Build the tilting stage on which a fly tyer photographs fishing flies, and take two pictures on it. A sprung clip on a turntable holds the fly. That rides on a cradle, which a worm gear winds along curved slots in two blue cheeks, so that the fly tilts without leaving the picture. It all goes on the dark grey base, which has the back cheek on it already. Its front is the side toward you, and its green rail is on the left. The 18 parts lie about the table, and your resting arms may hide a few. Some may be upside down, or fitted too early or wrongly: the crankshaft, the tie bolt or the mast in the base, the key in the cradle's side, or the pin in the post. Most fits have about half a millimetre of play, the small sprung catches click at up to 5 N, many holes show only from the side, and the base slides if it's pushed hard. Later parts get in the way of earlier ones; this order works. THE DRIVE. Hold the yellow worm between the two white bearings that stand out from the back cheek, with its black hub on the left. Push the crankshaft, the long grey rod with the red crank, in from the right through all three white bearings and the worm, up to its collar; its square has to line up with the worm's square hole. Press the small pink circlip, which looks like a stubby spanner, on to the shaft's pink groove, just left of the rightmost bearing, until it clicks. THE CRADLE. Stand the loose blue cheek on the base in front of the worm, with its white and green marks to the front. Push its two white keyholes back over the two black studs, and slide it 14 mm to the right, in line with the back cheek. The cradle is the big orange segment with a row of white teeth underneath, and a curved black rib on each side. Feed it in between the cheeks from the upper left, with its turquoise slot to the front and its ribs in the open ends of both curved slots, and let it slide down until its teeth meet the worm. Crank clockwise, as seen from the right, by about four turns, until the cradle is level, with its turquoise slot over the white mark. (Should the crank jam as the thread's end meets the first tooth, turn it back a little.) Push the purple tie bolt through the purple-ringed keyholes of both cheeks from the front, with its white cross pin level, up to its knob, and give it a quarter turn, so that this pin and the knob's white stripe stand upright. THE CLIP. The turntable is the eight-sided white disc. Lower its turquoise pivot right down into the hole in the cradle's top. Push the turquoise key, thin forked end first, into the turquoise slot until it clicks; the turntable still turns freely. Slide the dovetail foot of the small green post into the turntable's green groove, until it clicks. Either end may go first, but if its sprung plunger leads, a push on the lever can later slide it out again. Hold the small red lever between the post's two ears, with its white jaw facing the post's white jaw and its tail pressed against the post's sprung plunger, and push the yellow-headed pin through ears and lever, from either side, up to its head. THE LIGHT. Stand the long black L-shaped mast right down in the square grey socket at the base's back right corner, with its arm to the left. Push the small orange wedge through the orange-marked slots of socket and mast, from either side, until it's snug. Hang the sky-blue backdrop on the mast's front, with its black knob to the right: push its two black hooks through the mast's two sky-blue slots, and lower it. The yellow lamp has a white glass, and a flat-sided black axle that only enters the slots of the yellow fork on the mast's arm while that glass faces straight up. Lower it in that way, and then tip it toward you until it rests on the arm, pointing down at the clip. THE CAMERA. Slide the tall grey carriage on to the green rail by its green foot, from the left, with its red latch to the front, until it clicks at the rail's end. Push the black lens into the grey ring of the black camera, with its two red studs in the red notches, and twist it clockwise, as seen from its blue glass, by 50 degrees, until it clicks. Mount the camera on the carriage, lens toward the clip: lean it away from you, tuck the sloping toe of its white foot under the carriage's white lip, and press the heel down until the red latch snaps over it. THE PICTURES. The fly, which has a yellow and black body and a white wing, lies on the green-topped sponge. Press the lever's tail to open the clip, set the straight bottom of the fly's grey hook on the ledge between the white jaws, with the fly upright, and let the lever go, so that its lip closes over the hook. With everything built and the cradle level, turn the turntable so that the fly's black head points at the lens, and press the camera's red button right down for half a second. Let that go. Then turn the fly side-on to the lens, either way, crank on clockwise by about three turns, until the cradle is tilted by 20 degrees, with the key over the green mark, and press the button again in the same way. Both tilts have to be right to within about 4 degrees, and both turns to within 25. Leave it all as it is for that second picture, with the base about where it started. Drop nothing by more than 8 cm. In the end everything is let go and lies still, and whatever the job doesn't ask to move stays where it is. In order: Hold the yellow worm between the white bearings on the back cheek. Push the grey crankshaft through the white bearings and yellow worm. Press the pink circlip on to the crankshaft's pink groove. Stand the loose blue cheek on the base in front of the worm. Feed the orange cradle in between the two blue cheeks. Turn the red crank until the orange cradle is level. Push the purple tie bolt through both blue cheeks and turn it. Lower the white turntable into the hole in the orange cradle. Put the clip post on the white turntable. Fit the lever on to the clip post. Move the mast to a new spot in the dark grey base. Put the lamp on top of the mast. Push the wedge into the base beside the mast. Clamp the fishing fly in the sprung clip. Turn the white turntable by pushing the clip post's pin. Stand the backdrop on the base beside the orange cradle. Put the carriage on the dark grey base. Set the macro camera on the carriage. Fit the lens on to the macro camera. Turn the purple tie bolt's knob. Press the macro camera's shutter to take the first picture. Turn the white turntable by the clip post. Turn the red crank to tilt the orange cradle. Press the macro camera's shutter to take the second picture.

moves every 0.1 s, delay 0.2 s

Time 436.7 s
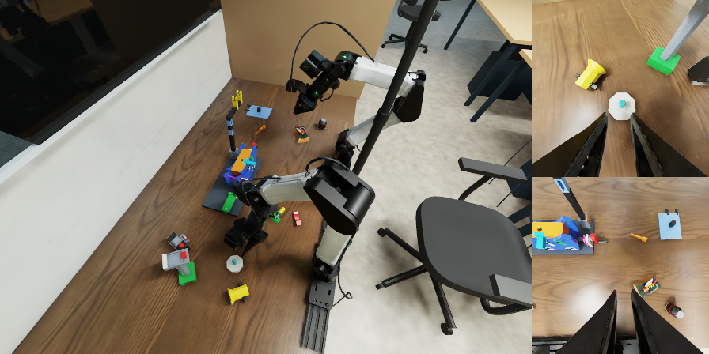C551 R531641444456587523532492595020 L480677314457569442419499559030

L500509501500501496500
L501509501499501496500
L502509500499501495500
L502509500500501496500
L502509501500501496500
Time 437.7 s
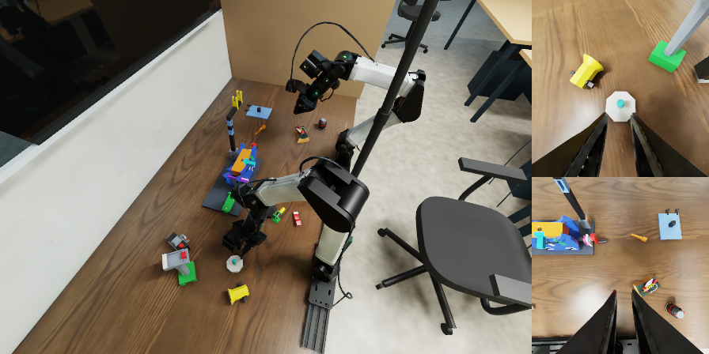C551 R531641444456587523532492595020 L479680314460571442419502559030

L499498501
L499498501
L498498501
L498498501
L498498501
L499499501
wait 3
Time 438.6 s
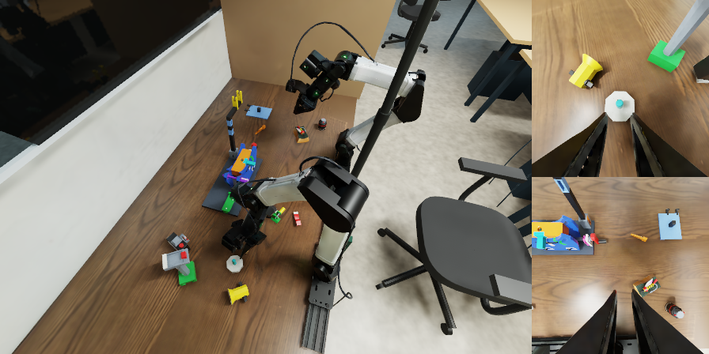C551 R531641444456587523532492595020 L479680314459571443419501559030

L497504497499500501494
L495508493498499501494
L494512489
L494513487497500500500
L498512487496501499500
L501512486496502497500
L502511488496502497500
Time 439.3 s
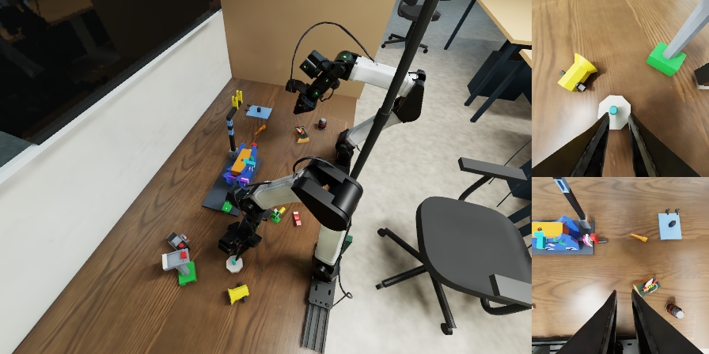C551 R531641444456587523532492595020 L475683313459571443418498557025

L502511488496501497500
L504509491497501497500
L505507493497501498500
L506505495498501499500
L506505495
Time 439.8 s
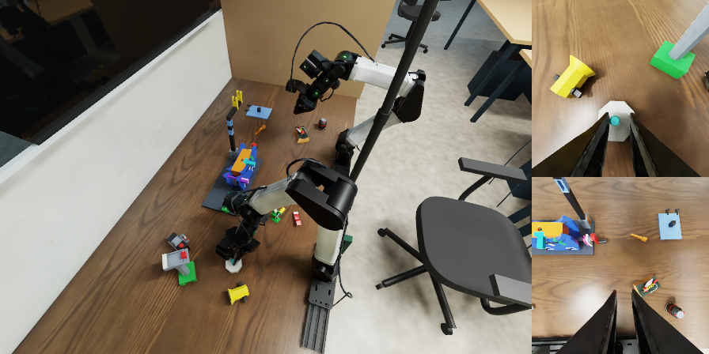C551 R531641444456587523532492595020 L474685310460571442418500557025

L506504495
L505503496498501499494
L504502497498501499494
L501500498
hold
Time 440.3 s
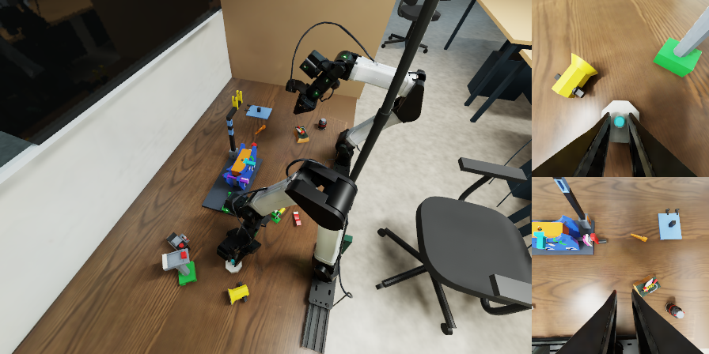C551 R531641444456587523532492595020 L475687310460571441418502558020

hold
hold
L500500500500500500480
L500500500500500500480
L500500500500500500489
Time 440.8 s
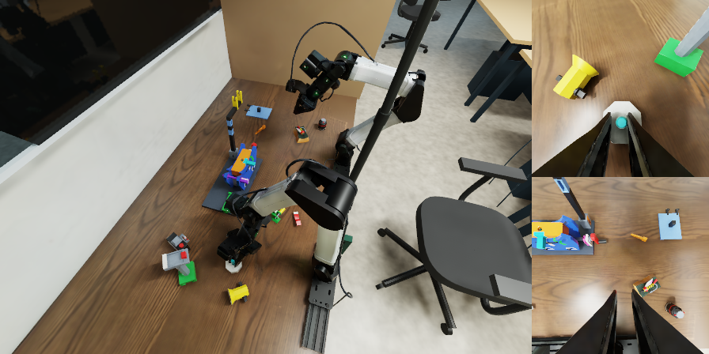C551 R531641444456587523532492595020 L475686309460570441419503558012

L500500500500500500489
L500500500500500500489
L500493500
L500485500
L499476501
L495467503502500503490
L491466506503500505490
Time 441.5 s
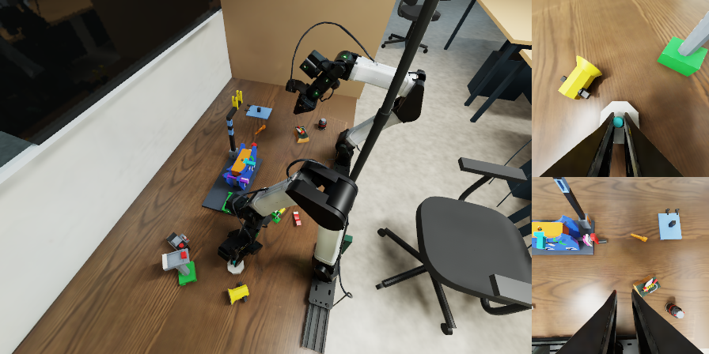C551 R531641444456587523532492595020 L477685308462570439419507558012

L491469506503500505490
L492479505502500504490
L492485505502500504490
L493488504502500503490
L494489504502500503490
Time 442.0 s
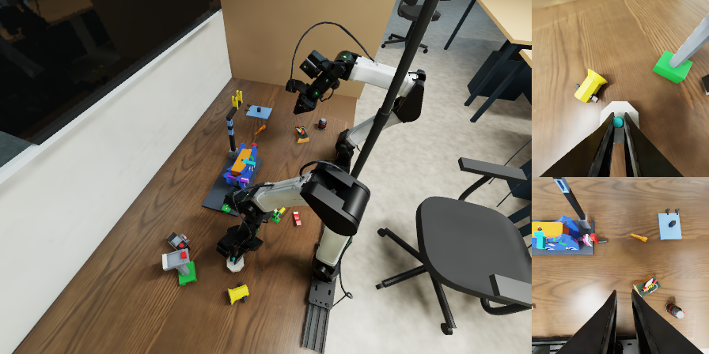C551 R531641444456587523532492595020 L477678308461570440419505558012

L494489504502500503490
L495491503502500503490
L497495502
L499498501
hold
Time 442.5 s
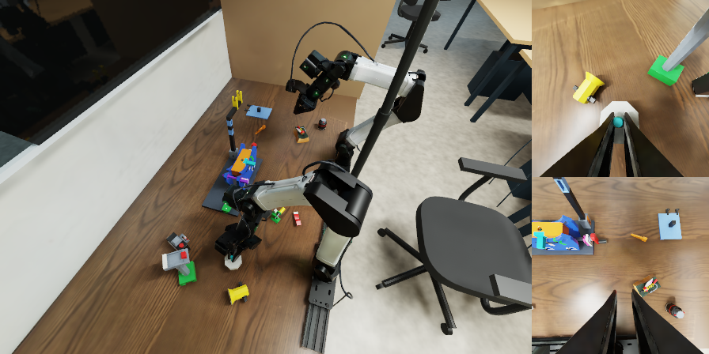C551 R531641444456587523532492595020 L475675309459570441419502558012

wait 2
R494499493496499502500 L500496508504501498490
R489498486492499504500 L501493515507502496490
R481497477486499507500 L501489525514503493490
R474495469480498509500 L502487532519504491490
R470494464476497510513 L502488536523505489490
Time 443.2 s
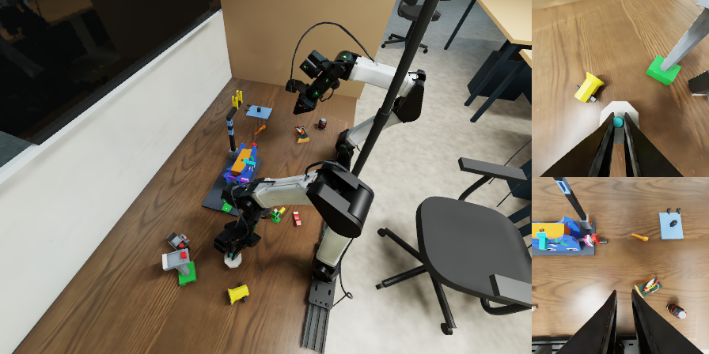C551 R529641443454587519532496595020 L475672311462573444419503559012

R470492463474497510513 L503489538525507488490
R470490462472497510516 L505491539526508487490
R471489462471496509511 L505491537526508487490
R471488461471495508515 L505491537526508487490
R472487461471494507511 L506490537527508487490
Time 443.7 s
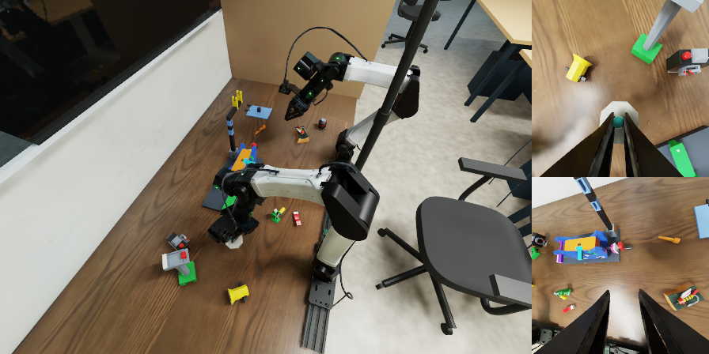C551 R519640432445583494530526592042 L475665323470590468423497564012

R473486460470493505515 L506489537527509487490
R473485461470493504510 L506489537527509488490
R473483461470492503515 L506489538527510488490
R473481462470492502511 L507490538527510488490
R473479462471491501515 L506490539527511488490
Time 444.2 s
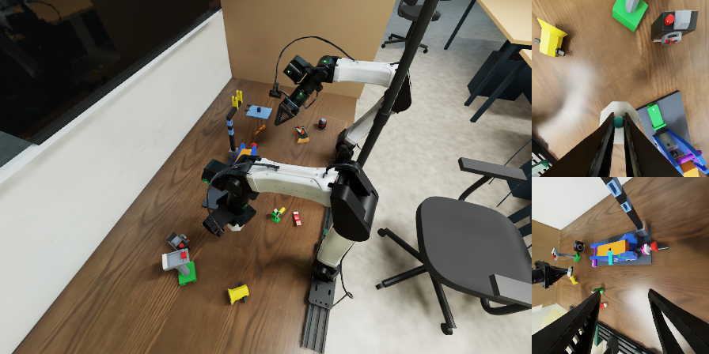C551 R509639421442574465524556579067 L476659333481598499427487567012

R474478462471490501510 L507492539527511487490
R475478462471490500507 L507492539527511487490
R476478463471489498500 L507491539528511487490
R476478462472488496500 L506489539528511488490
R476478463472487496500 L506488539529511488490
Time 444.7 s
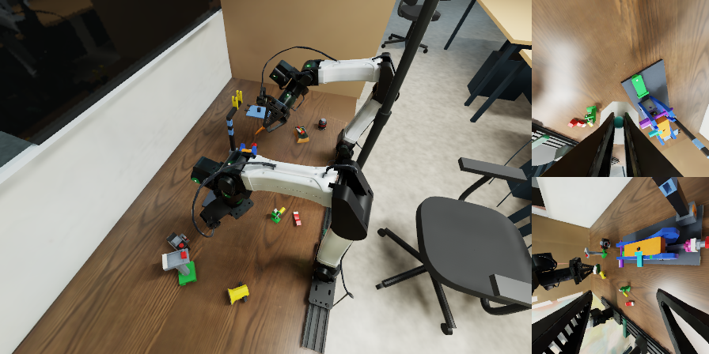C551 R499636410447558438520579558084 L476653343493595529433474569012

R478479462473487495500 L506488539529511488490
R480481461473486494500 L506486539529510488490
R483483460475486493500 L507485539530510489490
R485486461477486492500 L507483538530510489490
R490488465481488492500 L507482538530510489490
